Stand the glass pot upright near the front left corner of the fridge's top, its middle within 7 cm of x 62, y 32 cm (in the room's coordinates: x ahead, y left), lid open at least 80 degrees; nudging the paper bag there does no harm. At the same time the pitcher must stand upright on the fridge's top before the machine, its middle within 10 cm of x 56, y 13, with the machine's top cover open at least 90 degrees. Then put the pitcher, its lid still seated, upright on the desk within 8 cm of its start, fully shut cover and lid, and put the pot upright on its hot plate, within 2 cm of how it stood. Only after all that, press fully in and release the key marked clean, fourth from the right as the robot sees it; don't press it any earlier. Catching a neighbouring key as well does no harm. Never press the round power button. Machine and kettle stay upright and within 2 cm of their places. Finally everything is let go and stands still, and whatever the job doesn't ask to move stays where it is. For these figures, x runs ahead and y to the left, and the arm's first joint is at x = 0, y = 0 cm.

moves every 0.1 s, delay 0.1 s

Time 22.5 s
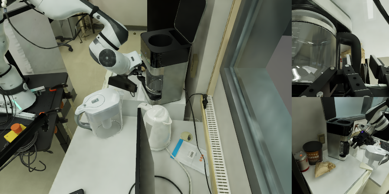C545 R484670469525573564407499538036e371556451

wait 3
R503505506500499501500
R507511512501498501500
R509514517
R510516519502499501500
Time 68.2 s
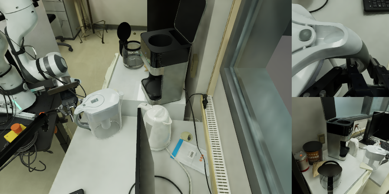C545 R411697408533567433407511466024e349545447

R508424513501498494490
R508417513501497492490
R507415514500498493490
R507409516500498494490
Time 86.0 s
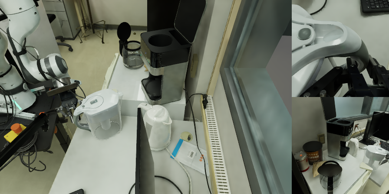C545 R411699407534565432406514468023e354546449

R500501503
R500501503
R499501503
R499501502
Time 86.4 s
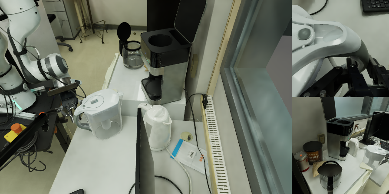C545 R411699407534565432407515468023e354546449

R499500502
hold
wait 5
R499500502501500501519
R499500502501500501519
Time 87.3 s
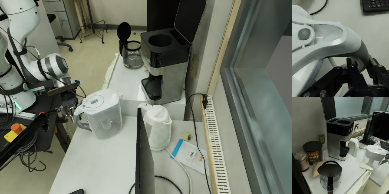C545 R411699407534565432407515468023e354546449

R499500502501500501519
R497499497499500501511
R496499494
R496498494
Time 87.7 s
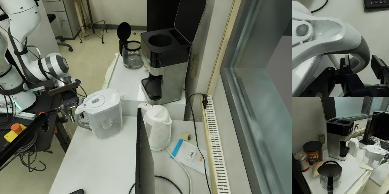C545 R412700409535567434407517468042e354546449

R496498494
R496498494
R496498494
R497498494
R498498495
R499498496
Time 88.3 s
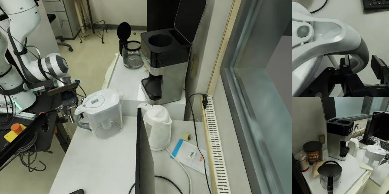C545 R411700408534566433407516468042e354546449

R495490506
R491482515
R487474524
R483469532
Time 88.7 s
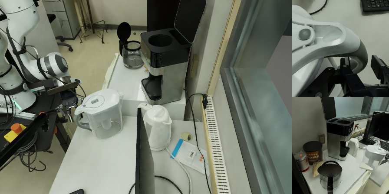C545 R411697409533566432406514468042e350545448

R484475527
R487483519
R490491511
R492497507
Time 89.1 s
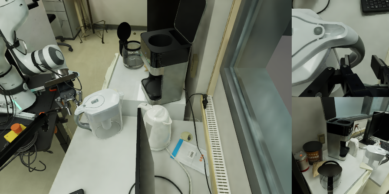C545 R408691415534566433407515468042e340542447

R494500506
R495501505
R496500505
R498500504
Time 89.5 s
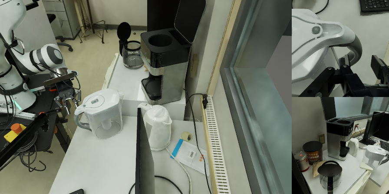C545 R407691415534566433406515468042e338541446

R499499502
R500499501
hold
hold
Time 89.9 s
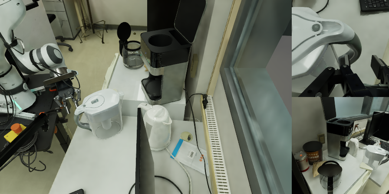C545 R407691416534566433406515468042e338541447

hold
hold
hold
R498500514504503497540
R496500529508506494540
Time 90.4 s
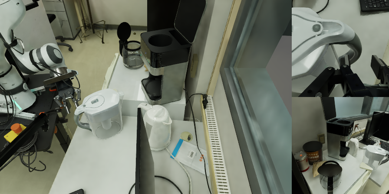C545 R407691416534566433406515468043e337541447

R495499541510508492540
R499497548512510489535
R502495550514512487526
R503495539512510488517
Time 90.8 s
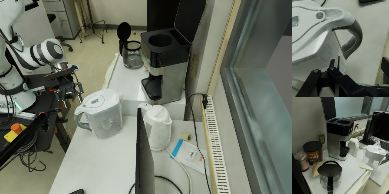C545 R406690428533569436406525478081e334541448

R510491536512510487507
R515488536513511486500
R516489531512510488500
R524484533512511486500
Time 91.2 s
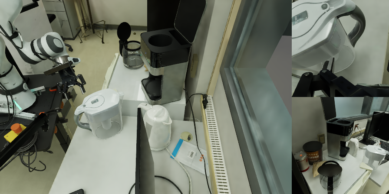C545 R408687437534571439407535488088e330540448

R530480534513512484500
R536475536515514482500
R540472537515514481500
R543469535516515481500
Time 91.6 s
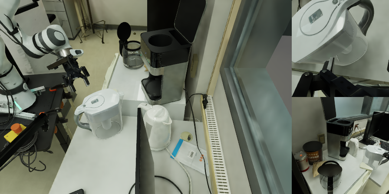C545 R415680446538573443412548503088e326540447

R545467534516515481500
R547465532516515482500
R548464531516515482500
R550463530517515482500
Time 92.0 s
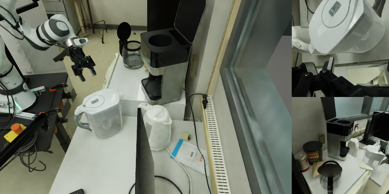C545 R428668455544574448426562525088e324540446

R551462530517514482500
R552462529517514482500
R553461528517514483500
R554461528517514483500
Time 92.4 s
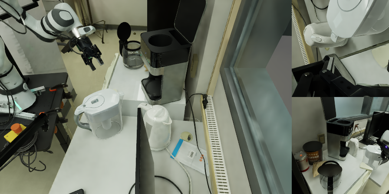C545 R441655463550573454441568544088e323540446

R555461527517514483500
R557461527517515483500
R559462527517515484500
R562464528517514484500
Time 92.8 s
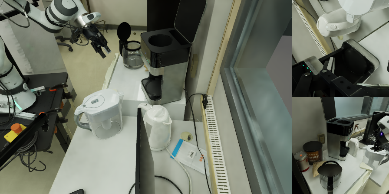C545 R452642468555572458457568560088e324540446

R564465528517514484500
R565466528518514484500
R566467528518514484500
R568468528518514485500
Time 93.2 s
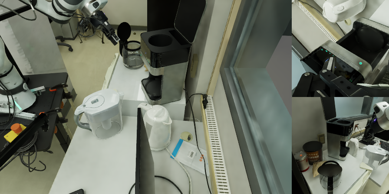C545 R466627474561569462477562575088e328540449

R570469528518514485500
R572472528518514485500
R573474528518514485500
R570480526517512486500
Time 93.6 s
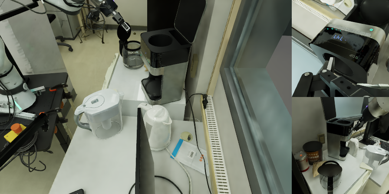C545 R483613482567566466498548588088e337541453

R567484524516511487500
R561489521514509489500
R560491519514509489500
R561491518514509489500
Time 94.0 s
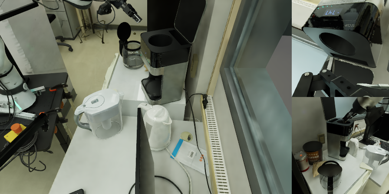C545 R495606487571563469509536593088e344543457

R558492517513509489500
R560492518513508489500
R559493518513508489500
R557494517513507490500
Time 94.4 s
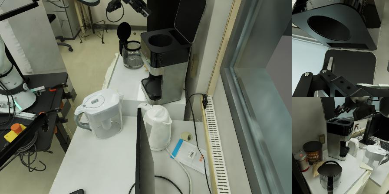C545 R507600493575560471520521596088e353547462

R548498513510506492500
R543500511509505492500
R539502510508504493500
R536502509507503493500
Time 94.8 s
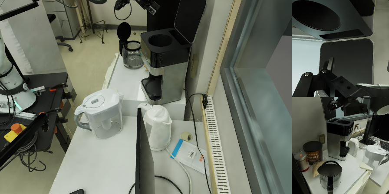C545 R515597495577558472525512596088e358550464

R534503508506503494500
R531505507506503495500
R529506506505503495500
R528506506505502495500
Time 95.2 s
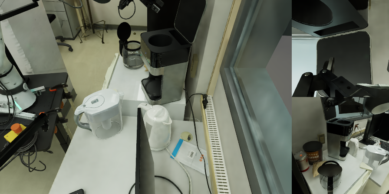C545 R520595497578556473528506596088e362552466

R527506506504502495500
R527506505504502495500
R524508504504502496500
R521509503503501497500
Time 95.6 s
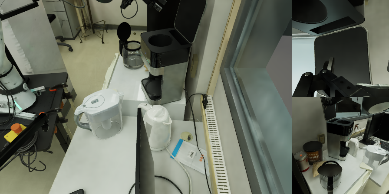C545 R522594498579555474530502595088e363553467

R519510502502501498500
R518510502
R517511502
R517511502
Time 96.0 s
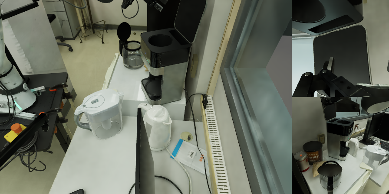C545 R523593499580555474530501595088e364554467

R515511502
R512509501
R507504501
R503500500
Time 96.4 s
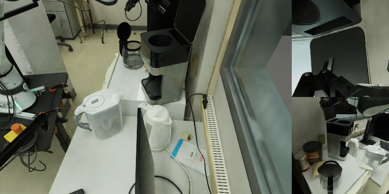C545 R527597499580554474531500595088e368557468

R499497500
R497497499
R497498499
R496499499
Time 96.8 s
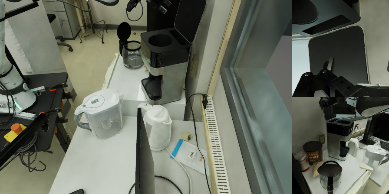C545 R528596499580554474531499595088e368557468

R496500499
R496500499
R496500499
R496500499
R496500499
R496500499
R496501499
R497501499
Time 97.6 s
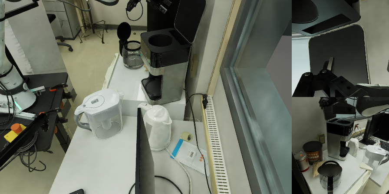C545 R528596499580554474531500595088e368557468

R497502500
R498501500
hold
hold
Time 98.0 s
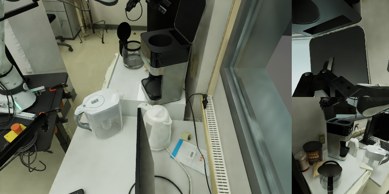C545 R527596499580554474531500595088e368557468

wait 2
R513500495
R526500491
R539500486
R550501485
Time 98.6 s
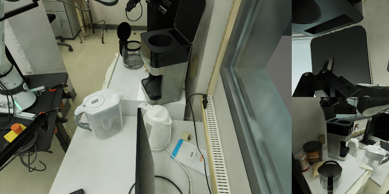C545 R528596497580554474532500595088e369557468

R557502488
R560503490
R549503492
R537503493
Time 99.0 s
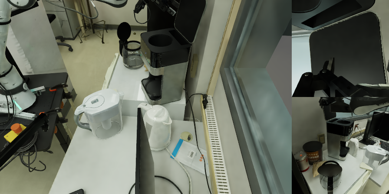C545 R539596492580553473532499595088e376564468

R518499494
R503495494501498503500
R492491493501498505500
R484489491501498506500
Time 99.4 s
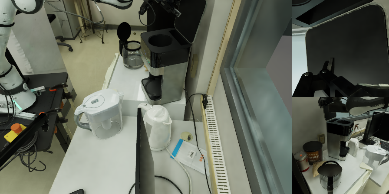C545 R543596490580553473532499595088e380567467

R473487489502498509500
R464488488503498511500
R457494490502498510500
R453501494502497509500
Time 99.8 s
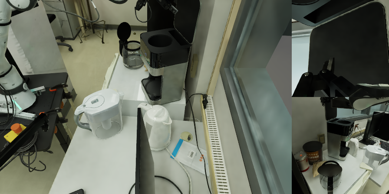C545 R538591488578557474532499595088e376563465

R450514501501496507500
R449523505500495505500
R460521505500496503500
R461524501500496501500
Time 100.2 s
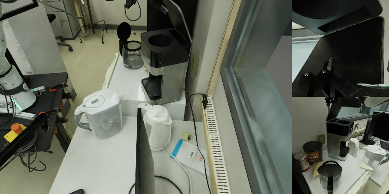C545 R526593488575561476530500595088e366554462

R461525497501496499500
R468521496501497499500
R466523491501497498500
R465523488501497498500
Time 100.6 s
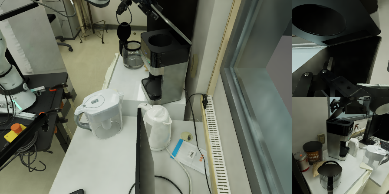C545 R515601488576561478527501596088e358549459

R470519488501497498500
R470523488501497497500
R471526488500497495500
R473532490500498494500
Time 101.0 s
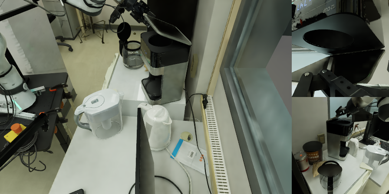C545 R506609485579558479525501597088e352546457

R475535491500499494500
R483523494501499495500
R488515496501499497500
R491508497
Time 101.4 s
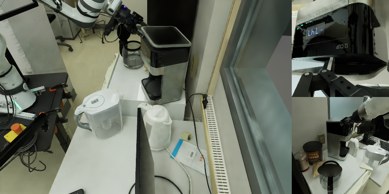C545 R500619482581555479524501597088e349545455

R492507497
R492508497
R490505496
R489502495
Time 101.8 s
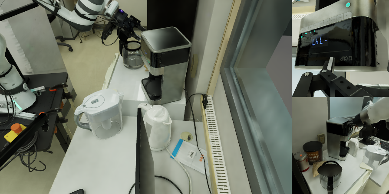C545 R497622481582554479524501597088e347544455

R489498495
R490496496502499500500
R491495496
R492496496
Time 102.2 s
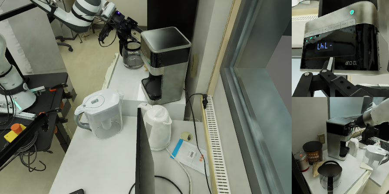C545 R493623480582554479524501597088e345543454

R492496496501499501500
R494497497
R497497498
R500497499
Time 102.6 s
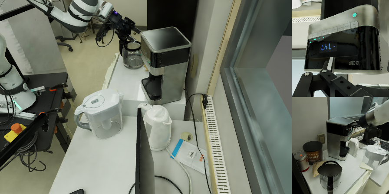C545 R490623479581555480524500597088e342542453

R502497499
R503497500
R503497500
R503497500
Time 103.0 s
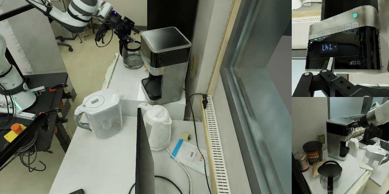C545 R490623479581555480524499597088e341542453

R503498501
R503498501
R503499501
R503499501
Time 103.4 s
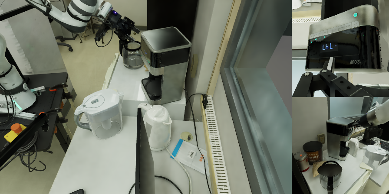C545 R490623479581555481523499597088e341542452

R503499501
R503500501
R502501500
R502502500
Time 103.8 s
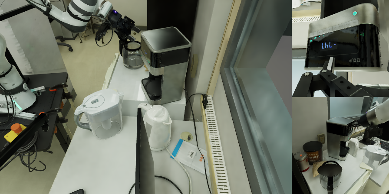C545 R490622479581555481523500597088e341542453

R502502500
R501502500
R501502500
R501502501
R501501501
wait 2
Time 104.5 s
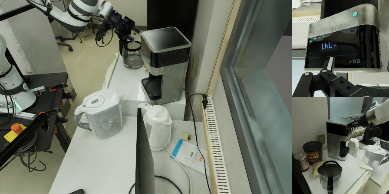C545 R490622479581555481523500597088e342542453

hold
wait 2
R489501510498497504462
R478503521495494509462
R474503524494493510464
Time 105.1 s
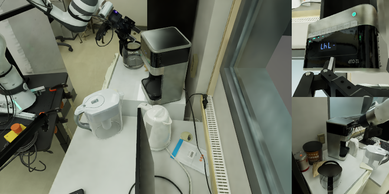C545 R490623481580557482521502598076e342542453

R472503531493490512475
R472503533491488513485
R475502525492490510495
R477501528492489510500
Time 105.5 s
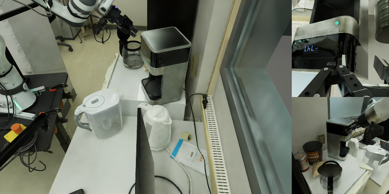C545 R486624492575565487510508599051e341542454

R479501531492488510500
R481501529492489510500
R482500533493488510500
R483499536493487510500
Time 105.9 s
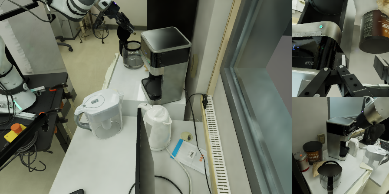C545 R481625503570571493496514599051e340542455

R485499536494487509500
R485501538494487509500
R485503540494486510500
R486504539495487510500
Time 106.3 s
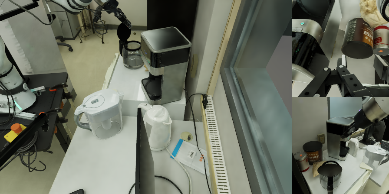C545 R476624517563577501478517596051e340542457

R486504541495486510500
R485505541496485510500
R485505538496486509500
R484506539497485509500
